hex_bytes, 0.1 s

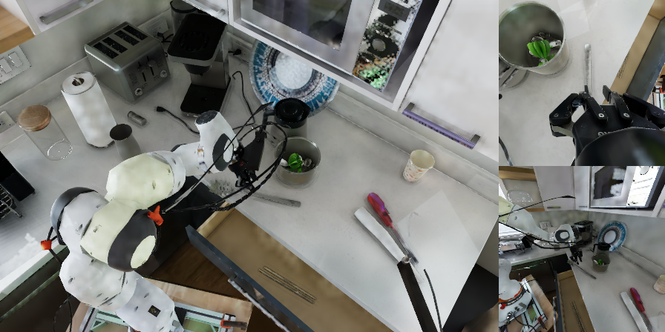R 11 1074 664, 41 91 -9, -21 -1 -98, 40. Camera 1176, 0 82 57, 100 0 0

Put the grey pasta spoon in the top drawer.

7927F48D68008008008BA
